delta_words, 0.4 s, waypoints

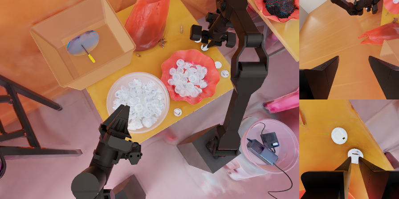R 242 770 448, -14 99 -1, 98 13 -13, 12. L -72 497 105, 35 -13 93, -33 91 26, 60. Camera 796, -1 97 25, 100 1 0

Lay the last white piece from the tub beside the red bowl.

R down 7 tipaway 0 open 13 L up 1 tipaway 0 close 1
